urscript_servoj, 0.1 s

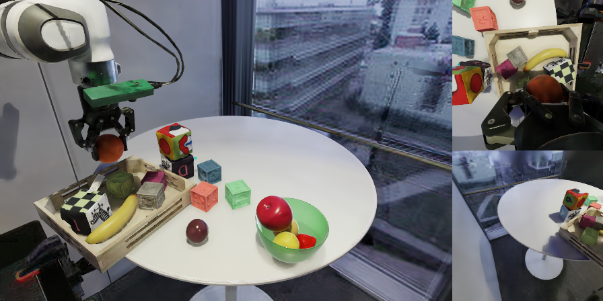R joints 23 -18 -7 -154 -1 135 -76, 372 110 173, -4 -1 -100, -100 -8 4, 68. Camera 190 -490 483, 60 64 -48, 72 -69 0
servoj([0.4040, -0.3123, -0.1266, -2.6848, -0.0219, 2.3513, -1.3327])
rq_move(58)

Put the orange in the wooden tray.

servoj([0.5208, -0.3545, -0.0495, -2.7865, 0.0027, 2.4337, -1.3440])
rq_move(174)
